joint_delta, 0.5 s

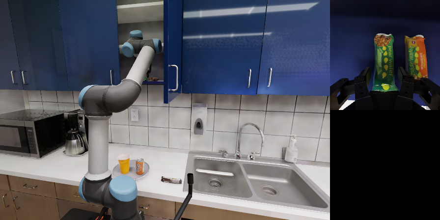R joints -186 -83 41 -80 -85 -9, 572 94 685, 52 4 -85, 7 -100 0, 50. Camera -582 -308 681, 96 20 -20, 21 -98 0

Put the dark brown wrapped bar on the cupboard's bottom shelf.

R466308739455473552501
